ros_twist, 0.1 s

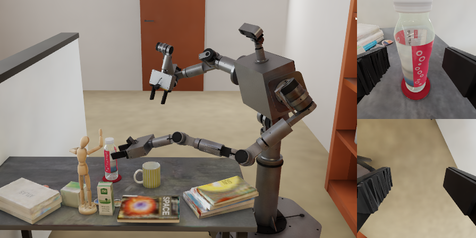R 356 -454 202, 27 1 -96, 57 -81 15, 72. L 695 44 138, 77 -53 -34, -57 -82 0, 72. Camera 997 1678 894, -32 -88 -34, -94 34 0

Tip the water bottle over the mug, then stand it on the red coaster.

right_twist: {linear: {x: 0.000, y: 0.000, z: 0.000}, angular: {x: 0.00, y: 0.00, z: 0.00}}
right_gripper: {position: 0.072}
left_twist: {linear: {x: -0.105, y: 0.078, z: 0.085}, angular: {x: 0.00, y: 0.00, z: 0.00}}
left_gripper: {position: 0.072}
